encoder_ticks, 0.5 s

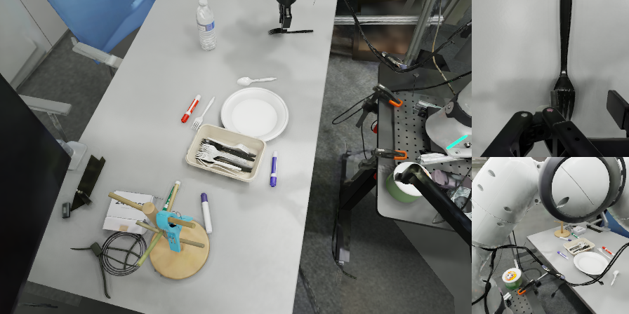R joints -29 44 -4 -93 3 137 -49, 575 -368 50, -3 -1 -100, -27 96 0, 55. Camera 536 660 893, 10 -45 -89, -98 -21 -1
1719,2554,2004,988,2077,3605,1489,55

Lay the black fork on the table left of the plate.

1706,2616,2017,1037,2092,3629,1468,55
